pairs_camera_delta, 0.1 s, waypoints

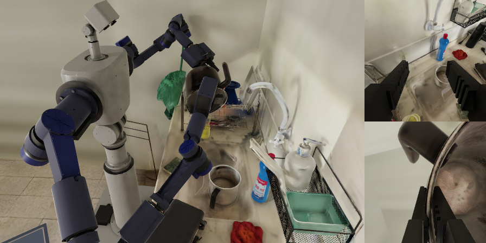R 98 -128 795, 29 -70 65, -11 65 75, 4. L 144 -231 1063, 65 73 -20, -66 42 -63, 38. Camera 857, 0 -83 -56

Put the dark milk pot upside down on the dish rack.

R: position x=-1 y=+4 z=-15 rotation rx=+2.2 ry=-0.3 rz=+3.0 grip=-4 | L: position x=+0 y=+0 z=+0 rotation rx=-0.2 ry=+0.4 rz=-0.3 grip=+1
